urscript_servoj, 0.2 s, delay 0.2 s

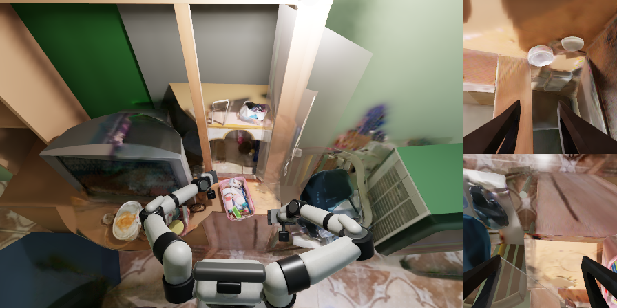R joints -80 62 -104 -107 -58 -28 -33, 324 -216 119, 15 1 -99, -1 100 1, 79. L joints -50 31 -69 -78 -77 -8 -55, 570 170 75, 55 26 -80, -34 94 8, 37. Camera -108 -20 1325, 56 4 -83, 4 -100 -1
servoj([-1.4050, 1.0763, -1.8118, -1.8672, -1.0106, -0.4840, -0.5775]) # right
rq_move(31) # right
servoj([-0.8763, 0.5420, -1.2042, -1.3561, -1.3505, -0.1414, -0.9596]) # left
rq_move(150) # left

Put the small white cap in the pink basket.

rq_move(28) # right
servoj([-0.8295, 0.5201, -1.1820, -1.3109, -1.3929, -0.1512, -0.9325]) # left
rq_move(146) # left
